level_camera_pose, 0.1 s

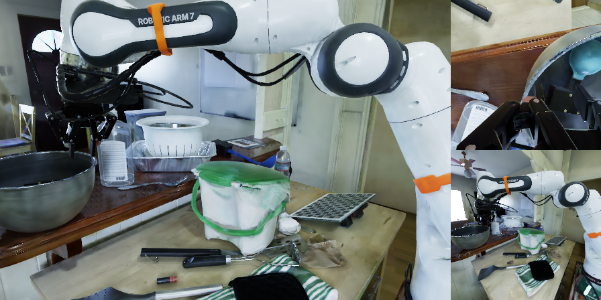R -319 188 630, -20 97 12, -79 -8 -61, 40. Camera 518, 1 27 96, 100 -2 0
R420547407480597512421492439040

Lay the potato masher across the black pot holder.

R433548406491599512430502429040
